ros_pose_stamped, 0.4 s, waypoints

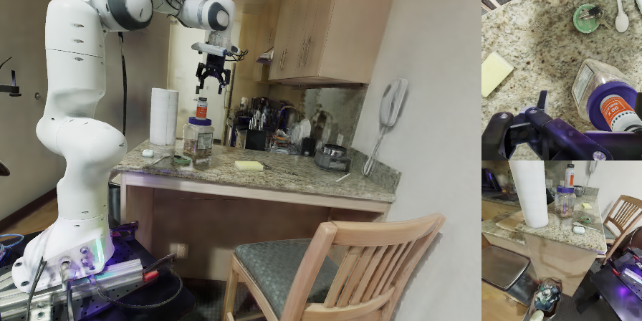R 537 147 314, -2 9 -100, -31 95 9, 87. Camera -202 -668 358, 75 60 -29, 65 -74 14
pose: {position: {x: 0.5368, y: 0.1469, z: 0.3142}, orientation: {x: 0.159, y: -0.986, z: -0.044, w: 0.001}}
gripper: {position: 0.0868}

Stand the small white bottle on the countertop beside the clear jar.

pose: {position: {x: 0.5924, y: 0.2644, z: 0.3155}, orientation: {x: 0.207, y: -0.978, z: 0.001, w: 0.003}}
